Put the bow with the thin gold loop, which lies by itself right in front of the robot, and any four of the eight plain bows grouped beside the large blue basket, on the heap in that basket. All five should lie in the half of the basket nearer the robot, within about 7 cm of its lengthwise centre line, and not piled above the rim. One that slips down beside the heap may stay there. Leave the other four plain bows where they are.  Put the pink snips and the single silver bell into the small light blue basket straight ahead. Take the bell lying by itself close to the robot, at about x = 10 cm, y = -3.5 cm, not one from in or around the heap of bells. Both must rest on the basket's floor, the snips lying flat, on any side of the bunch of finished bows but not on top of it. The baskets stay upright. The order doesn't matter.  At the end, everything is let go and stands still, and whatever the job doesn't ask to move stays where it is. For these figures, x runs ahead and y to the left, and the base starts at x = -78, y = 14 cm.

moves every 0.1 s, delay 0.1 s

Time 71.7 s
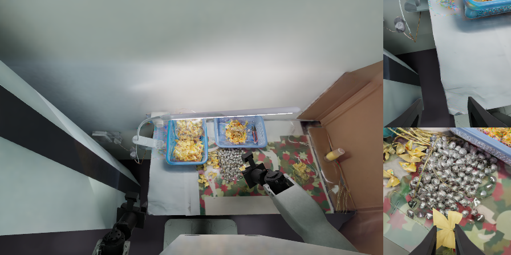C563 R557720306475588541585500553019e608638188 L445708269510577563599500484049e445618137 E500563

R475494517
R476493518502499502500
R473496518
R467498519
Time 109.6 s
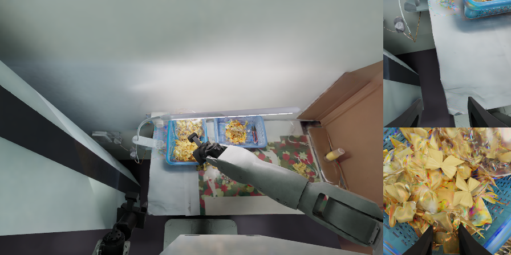C563 R504728330469589533574501567027e598636250 L445708269510577563599500484049e445618137 E500563

R497505501
R498503502501500500514
R499501501500500500513e500496506
R499500500500500500509e501496505
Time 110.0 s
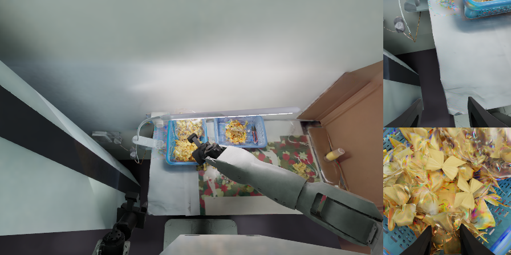C563 R504730329469589533574501568038e598636250 L445708269510577563599500484049e445618137 E500563

R500497504
R501496507
R500496506
R500497503
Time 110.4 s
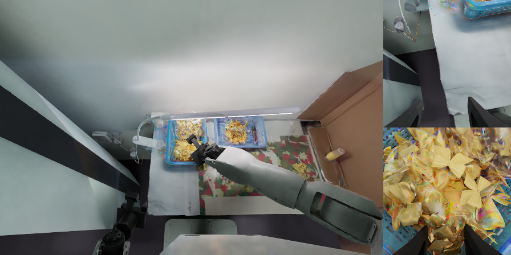C563 R503729329468589532574502568038e598636251 L445708269510577563599500484049e445618137 E500563

R500498502
hold
hold
hold
hold
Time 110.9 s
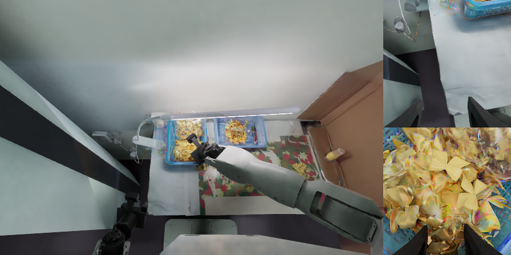C563 R503729330469589533574501567038e598636251 L445708269510577563599500484049e445618137 E500563

hold
hold
hold
R506479495502500501500
R511460490503500503500
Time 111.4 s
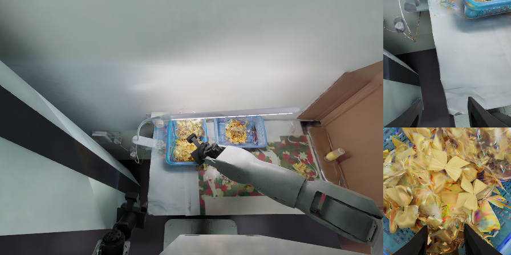C563 R503727330469588535574500567038e600635250 L445708269510577563599500484049e445618137 E500563

R522465483501500502495
R536488477498501498495
R537501474497501497500
R533504472496501497500
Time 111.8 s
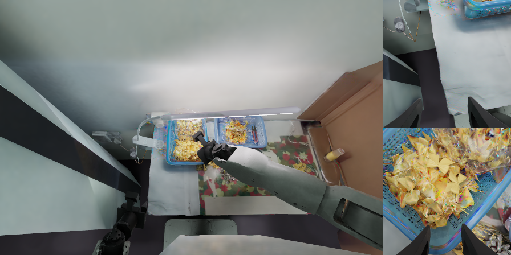C563 R513717325468588536575500567033e611632245 L445708269510577563599500484049e445618137 E500563

R532503474496501497500
R531502477496501497500
R533504477496501497500e526486491
R534507477496501497500e525485493
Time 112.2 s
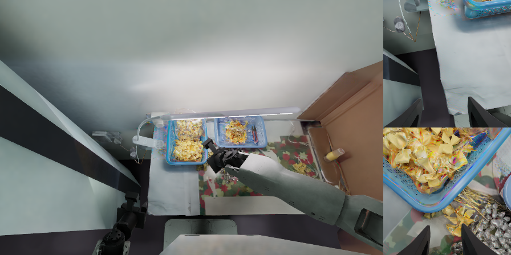C563 R524718317472590533576500565033e620629240 L445708269510577563599500484049e445618137 E500563

R530507479496501497500
R520503490
R508508495
R502514496498500500500
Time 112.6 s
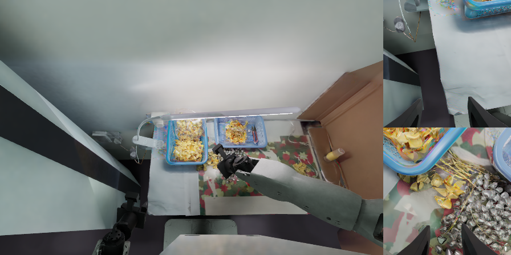C563 R533721313475592531577499564033e626626238 L445708269510577563599500484049e445618137 E500563

R498517495e494500507
R498515496498499499500e495499508
R498508500
R498503506
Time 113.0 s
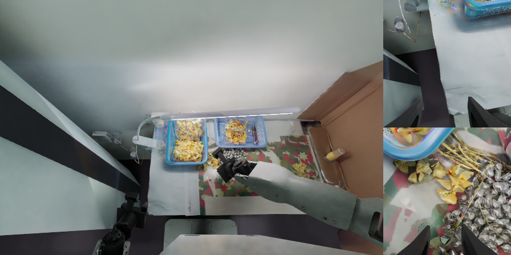C563 R533727310476593528576500565033e625627239 L445708269510577563599500484049e445618137 E500563

R498504503499500500500
R498507499
R498507499
R497505498
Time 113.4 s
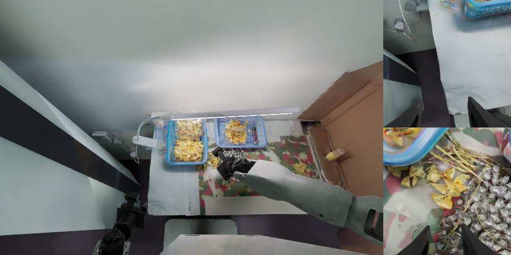C563 R534729312476593528577500564033e624627241 L445708269510577563599500484049e445618137 E500563

R498502498e499497506
R497499499e500497506
R498498501
R500497503
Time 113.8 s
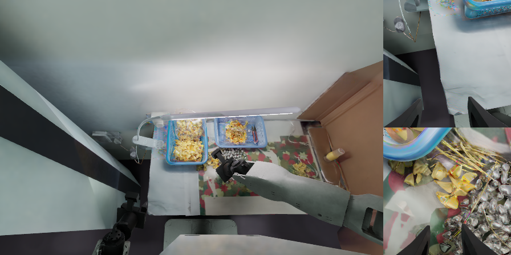C563 R533731311476593527576501565033e623627242 L445708269510577563599500484049e445618137 E500563

R500498501
hold
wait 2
R492510506500498499500
R484520514500497499500
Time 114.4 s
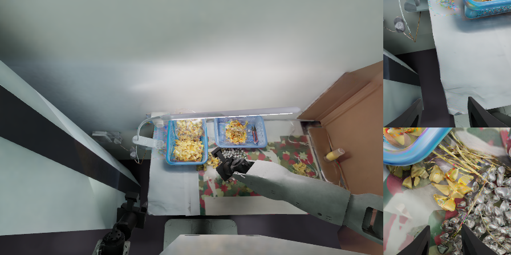C563 R533732312477593527576500565033e621628243 L445708269510577563599500484049e445618137 E500563

R483516514
R485511509
R493514502
R502517500
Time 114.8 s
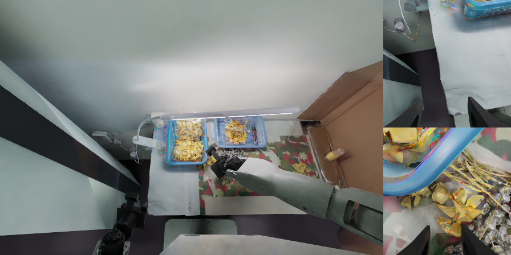C563 R527738316475593527575500566033e615630246 L445708269510577563599500484049e445618137 E500563

R502513498
R499505499
R496502499
R497502498499499501495
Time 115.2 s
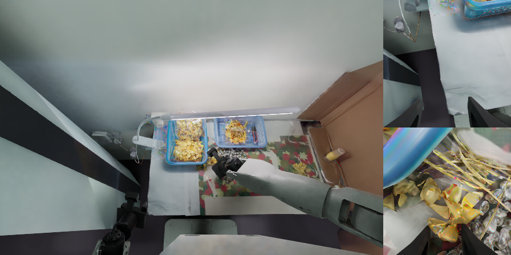C563 R529742316477593527575499566033e614631247 L445708269510577563599500484049e445618137 E500563

R498501498499499500495
R498502497499499500492
R498501496499499500492
R498501496499500500492
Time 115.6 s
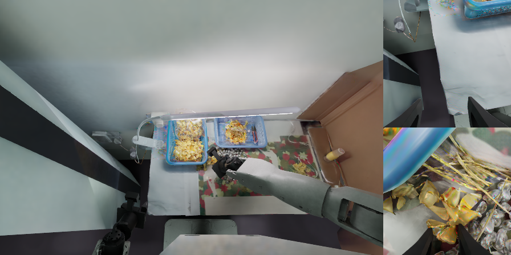C563 R529742317476593528575499567024e613631247 L445708269510577563599500484049e445618137 E500563

R497501496499500500492
R498501496499500501492
R499500496499500501493
R501499500500500500495
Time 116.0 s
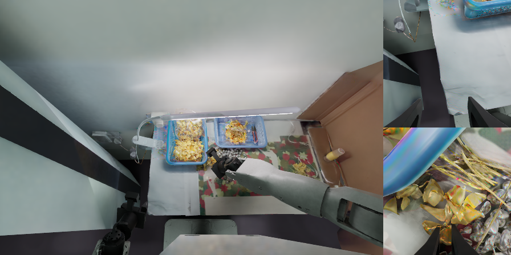C563 R528743316476593527574500567011e613631247 L445708269510577563599500484049e445618137 E500563

R502498502501500499495
R501497503501500500495
R501498502500500500495
R501491502500500500506
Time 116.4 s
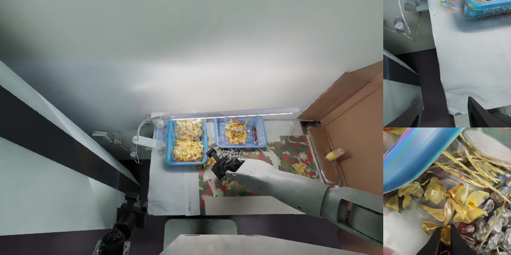C563 R528743316476593526574500567010e613631247 L445708269510577563599500484049e445618137 E500563

R500484502
R499468500502500502500
R503457502504500503500
R505450502505500504500
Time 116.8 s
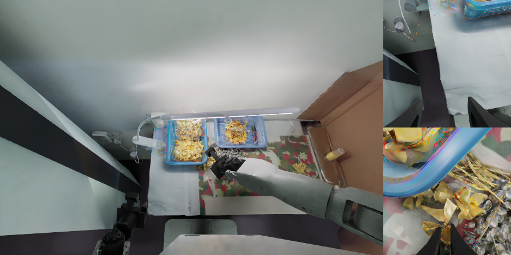C563 R526735316473592528574501568010e616629246 L445708269510577563599500484049e445618137 E500563

R507452500504500503500
R505468498
R503482498
R503494499
